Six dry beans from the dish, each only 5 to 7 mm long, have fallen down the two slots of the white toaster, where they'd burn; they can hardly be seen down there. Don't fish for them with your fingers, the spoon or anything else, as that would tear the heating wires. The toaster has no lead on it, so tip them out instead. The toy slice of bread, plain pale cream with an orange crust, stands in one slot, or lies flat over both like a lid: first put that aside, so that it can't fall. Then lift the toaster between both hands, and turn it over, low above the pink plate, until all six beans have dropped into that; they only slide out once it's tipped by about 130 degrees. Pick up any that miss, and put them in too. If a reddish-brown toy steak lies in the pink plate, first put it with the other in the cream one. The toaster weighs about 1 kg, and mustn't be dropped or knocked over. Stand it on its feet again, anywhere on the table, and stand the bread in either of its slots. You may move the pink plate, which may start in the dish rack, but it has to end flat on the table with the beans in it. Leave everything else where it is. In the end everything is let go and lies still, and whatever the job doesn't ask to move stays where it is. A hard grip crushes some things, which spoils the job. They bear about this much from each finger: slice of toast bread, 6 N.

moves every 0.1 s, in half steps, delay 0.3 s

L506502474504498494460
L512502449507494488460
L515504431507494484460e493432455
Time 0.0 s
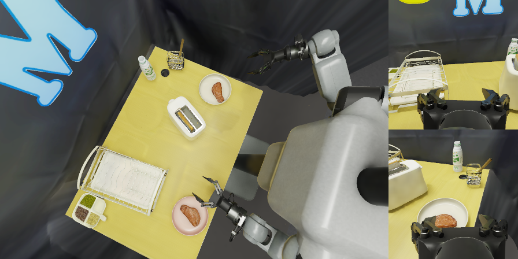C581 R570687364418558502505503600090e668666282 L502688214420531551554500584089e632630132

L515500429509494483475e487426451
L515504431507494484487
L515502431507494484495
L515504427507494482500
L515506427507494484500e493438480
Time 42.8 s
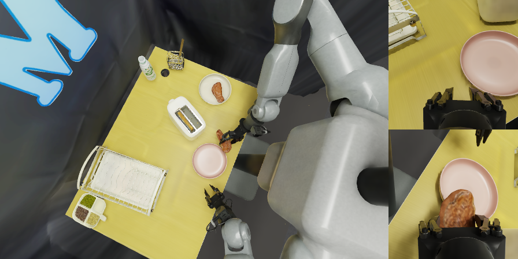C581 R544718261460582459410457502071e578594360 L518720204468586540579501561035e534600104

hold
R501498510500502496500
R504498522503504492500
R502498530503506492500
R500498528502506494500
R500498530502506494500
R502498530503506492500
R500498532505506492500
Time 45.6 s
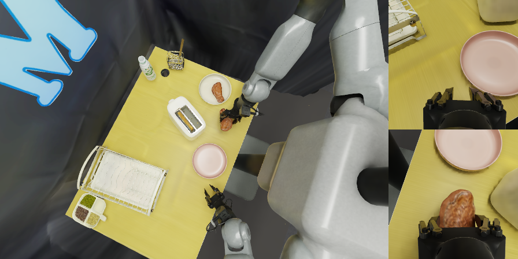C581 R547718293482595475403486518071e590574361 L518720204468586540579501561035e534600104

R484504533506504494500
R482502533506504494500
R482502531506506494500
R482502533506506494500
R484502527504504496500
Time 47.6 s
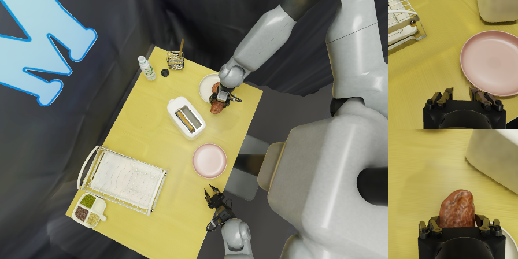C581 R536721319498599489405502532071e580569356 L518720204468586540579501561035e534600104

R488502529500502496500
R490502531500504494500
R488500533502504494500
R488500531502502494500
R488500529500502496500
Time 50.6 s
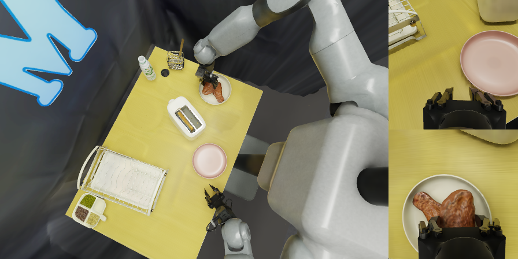C581 R526728351517598489411520541071e568579352 L518720204468586540579501561035e534600104

R494512498
R494510498
R494510498
R494510498
R494512498
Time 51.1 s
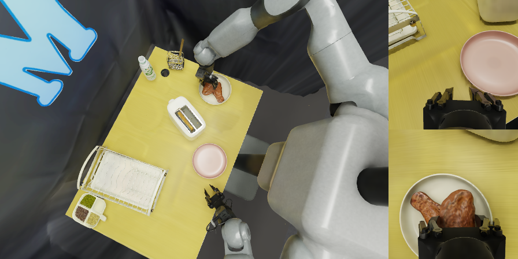C581 R526730351517598489411520541071e567581352 L518720204468586540579501561035e534600104

R494510498
R494506498
R494502496
R492500497
R494500498
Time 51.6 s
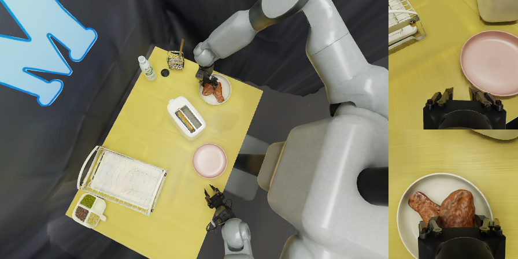C581 R526732351517598489411520541071e566582352 L518720204468586540579501561035e534600104

R496500498
hold
hold
hold
hold
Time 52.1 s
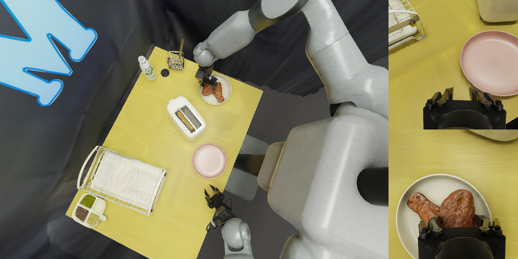C581 R525732351517598489411520541071e566583352 L518720204468586540579501561035e534600104

R500500500500500500515
R500500500500500500515
R500498500500500500512
hold
R500478500
R500458500
R498430504
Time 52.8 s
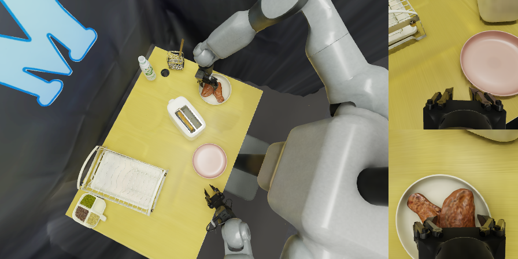C581 R525732351517598489411520541085e566582352 L518720204468586540579501561035e534600104

R498412504
R487404491496490502500
R481404479490480503500e536452504
R474420468488472505500e528466504
R467432458485470507500
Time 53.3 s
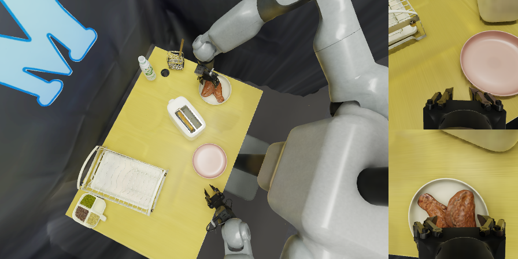C581 R524718349517598488410520539085e570573352 L518720204468586540579501561035e534600104

R469442452485468507500
R467444454485468507500
R467446452486468505500
R463448451486468505500
R469464462490476505500
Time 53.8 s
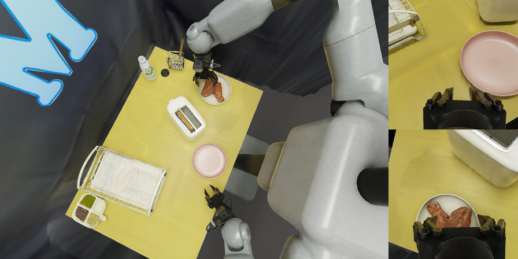C581 R518701340517597481403520513085e574566351 L518720204468586540579501561035e534600104

R478478476494486504500
R485484483496488502500
R485484481496488502500
R485486479494488502500
R489490483496490500500
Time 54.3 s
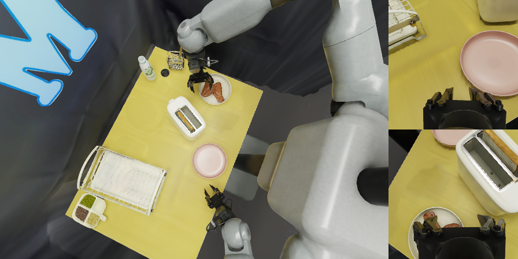C581 R512692330518595475402516491085e571564349 L518720204468586540579501561035e534600104

R487492483496492500500
R485490479496490502500
R485490479494488502500
R486490477494488502500
R483490479496490502500
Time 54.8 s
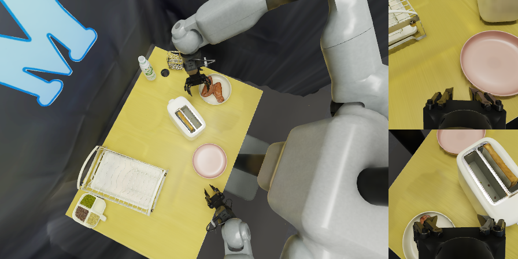C581 R508689324520594472403515481085e569564347 L518720204468586540579501561035e534600104

R485490479496490502500
R486492477496490502500
R486494477496490500500e477498480
R484494475494490500500e473498478
R485496481496490500500
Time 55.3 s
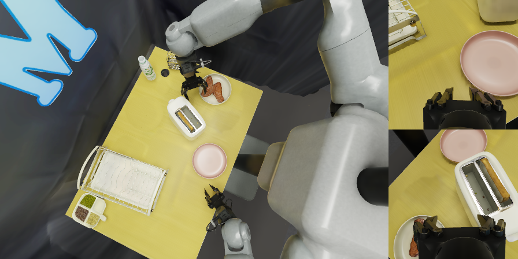C581 R505686319521593470405512471085e566565345 L518720204468586540579501561035e534600104

R487498483496490500500
R485496479496490502500
R485496481498492502500
R487496479496492500500
R486496477496490500500
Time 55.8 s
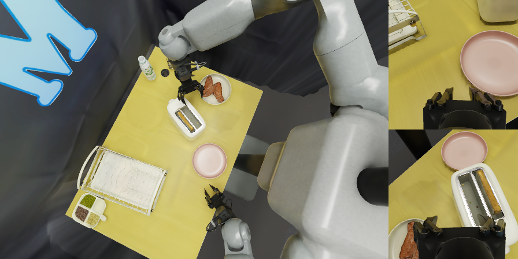C581 R501684313523592467408509462085e561565342 L518720204468586540579501561035e534600104

R484498477496490502500
R484498477496490502500
R484498477496490500500
R484498477496490500500
R486498477496492502500
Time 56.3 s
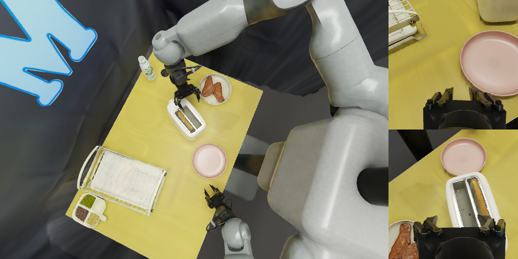C581 R497683307524591466411507455085e557567339 L518720204468586540579501561035e534600104

R491498485
R491498487498496500500
R489498487496494500500
R489498485496492500500
R491500487498494500500
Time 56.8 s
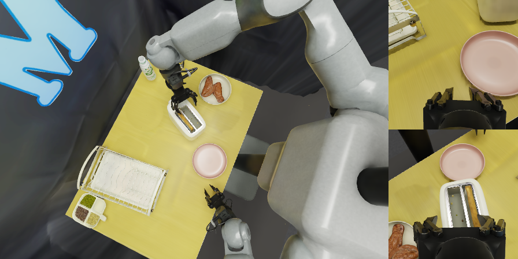C581 R494683302526590464414505449085e553569337 L518720204468586540579501561035e534600104

R491500487
R493500489498496500500e498516504
R493498491e498516506
R492500493498498502500
R494500496498496502500
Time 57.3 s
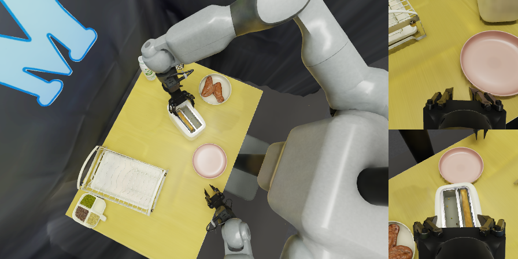C581 R492682298528589464417503445085e551571335 L518720204468586540579501561035e534600104

R494498494
R494498494
R494500494498496500500
R496500494
R496500494
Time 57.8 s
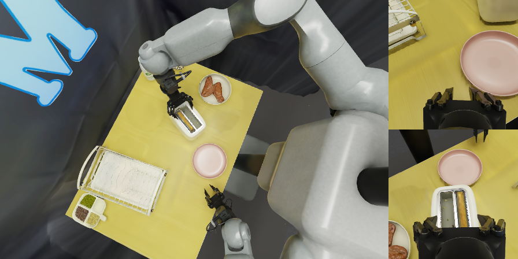C581 R490682296528588463418502443085e550573335 L518720204468586540579501561035e534600104

R494498494500496500500
R494500494e496516502
R495500492498496500500e498518504
R496500494
hold
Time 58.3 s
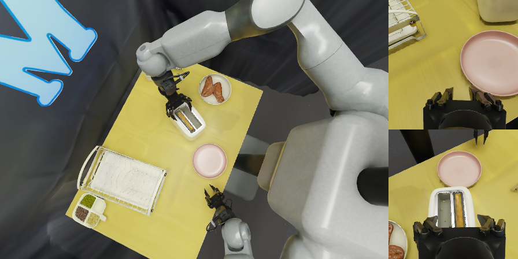C581 R489681294529588463420501440085e549574334 L518720204468586540579501561035e534600104

hold
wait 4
R502510500500500500494
R504520498500500500494
R504524496500500500488
R506524496500500500488
